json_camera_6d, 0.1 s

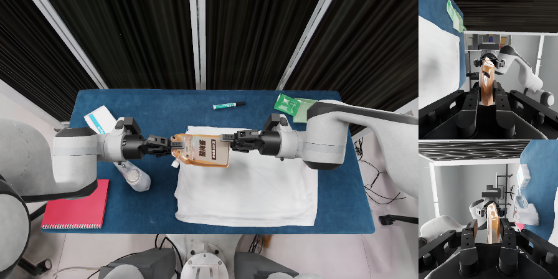R 49 4 671, -100 -5 -3, -5 37 93, 38. L -92 22 669, 100 -1 3, 2 -38 -93, 17. Camera 858, 1 -38 -93
{"right": {"position": [0.049, 0.004, 0.671], "rotation": [0.038, -0.926, 0.377, -0.051, 0.375, 0.926], "gripper": 0.038}, "left": {"position": [-0.092, 0.022, 0.669], "rotation": [-0.020, -0.926, 0.378, 0.021, -0.378, -0.925], "gripper": 0.017}}

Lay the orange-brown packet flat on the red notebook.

{"right": {"position": [0.047, 0.006, 0.673], "rotation": [0.035, -0.925, 0.378, -0.044, 0.376, 0.925], "gripper": 0.038}, "left": {"position": [-0.090, 0.022, 0.663], "rotation": [-0.016, -0.927, 0.374, 0.016, -0.374, -0.927], "gripper": 0.000}}
